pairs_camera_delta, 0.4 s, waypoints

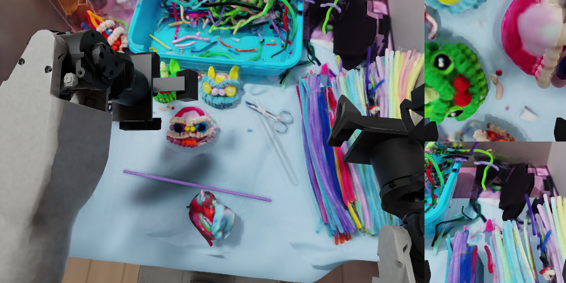R 245 -55 386, 11 -77 63, 99 9 -6, 89. L -108 -80 481, 19 3 98, 0 100 -3, 80. Camera 510, -4 -32 -95

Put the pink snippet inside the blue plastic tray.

R: position x=+0 y=-2 z=-2 | L: position x=+4 y=+0 z=+55 rotation rx=-7.5 ry=-6.9 rz=-12.6 grip=-56
